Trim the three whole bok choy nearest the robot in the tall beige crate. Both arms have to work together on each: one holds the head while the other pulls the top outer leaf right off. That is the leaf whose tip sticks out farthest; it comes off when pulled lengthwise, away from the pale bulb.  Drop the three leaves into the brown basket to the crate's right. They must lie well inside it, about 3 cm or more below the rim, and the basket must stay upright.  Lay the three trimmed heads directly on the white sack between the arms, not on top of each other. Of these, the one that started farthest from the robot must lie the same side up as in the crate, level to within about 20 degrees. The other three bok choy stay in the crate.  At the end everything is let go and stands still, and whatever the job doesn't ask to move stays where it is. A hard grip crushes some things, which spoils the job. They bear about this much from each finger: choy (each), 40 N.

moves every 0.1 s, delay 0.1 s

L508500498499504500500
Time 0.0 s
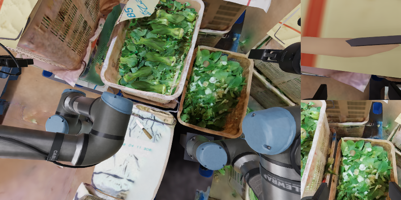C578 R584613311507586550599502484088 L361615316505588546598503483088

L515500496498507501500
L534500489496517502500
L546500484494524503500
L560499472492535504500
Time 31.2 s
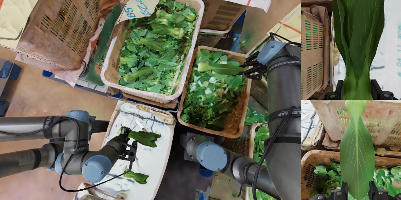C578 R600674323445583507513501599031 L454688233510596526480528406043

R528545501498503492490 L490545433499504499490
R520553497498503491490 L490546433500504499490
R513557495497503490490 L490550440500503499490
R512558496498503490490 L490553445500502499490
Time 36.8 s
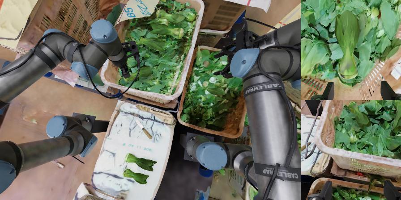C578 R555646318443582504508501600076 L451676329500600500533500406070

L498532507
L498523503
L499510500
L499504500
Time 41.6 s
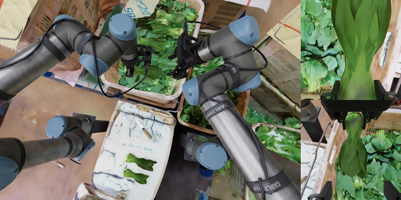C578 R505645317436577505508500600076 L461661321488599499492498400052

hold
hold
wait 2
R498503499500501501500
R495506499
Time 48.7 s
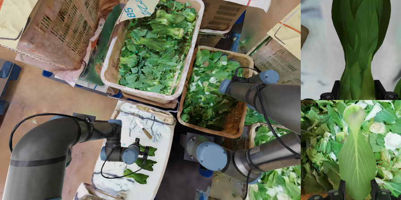C578 R617743312486599504529500596037 L452755213494600499478497403052

R500498500500500500539 L500501500500501500519
R500496500500500500539 L500498500500500500519
R501495500500500500529 L500495500500500500514
R501491501500500500516 L499483500
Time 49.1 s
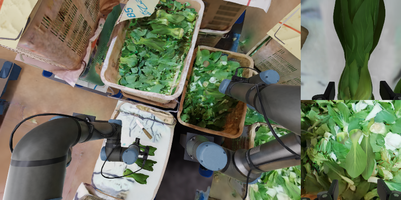C578 R617742312486599504529500596074 L453754213494600499477497403070

R501487501 L499472500
R501475502 L500453500
R500467501 L500442500
R501455501 L501439500
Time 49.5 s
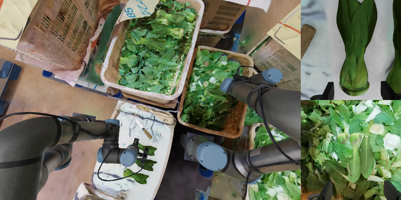C578 R617735312485599504529501596076 L452740213493600499477497403070

R501450501 L501444500
R501450502 L501460500
R501456502 L501472500
R501469501 L500489500
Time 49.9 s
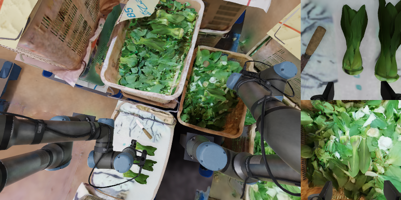C578 R617718312485599504529501596076 L452724213494600499477497403070

R501478501 L500495500
R500490501
R501494501
hold
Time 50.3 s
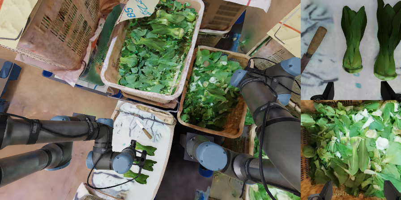C578 R617713312486599504529500596076 L452723213494600499477497403070

hold
hold
hold
hold
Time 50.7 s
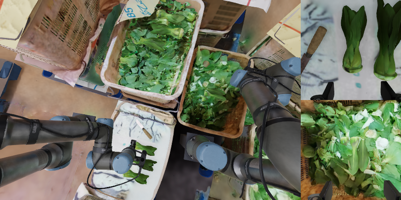C578 R617712312486599504529500596076 L452723213494600499477497403070

hold
hold
hold
hold
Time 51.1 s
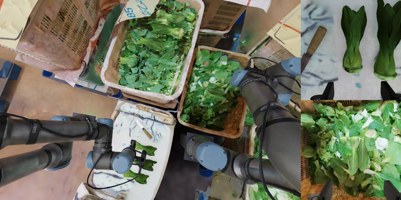C578 R617712312486599504529500596076 L452723213494600499477497403070

hold
hold
hold
hold
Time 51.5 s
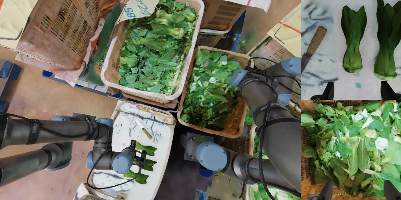C578 R617712312486599504529500596076 L452723213494600499477497403070

done
